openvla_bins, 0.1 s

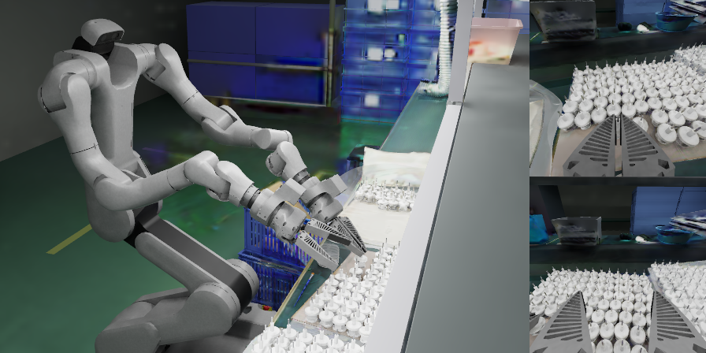R 181 184 1438, 84 52 -15, -36 33 -87, 119. L 260 201 1635, 62 76 -20, -59 28 -76, 7. Base. Camera 808, 0 -94 -34

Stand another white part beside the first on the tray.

128 128 128 128 128 128 253 128 131 129 128 128 128 8 128 128 128
